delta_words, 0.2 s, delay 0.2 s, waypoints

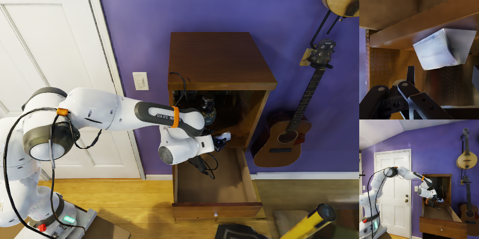R 185 736 597, 68 42 60, -66 -2 75, 66. Camera 401, 0 72 69, 100 0 0

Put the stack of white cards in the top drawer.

R right 10 down 17 away 11 tipright 2 close 1
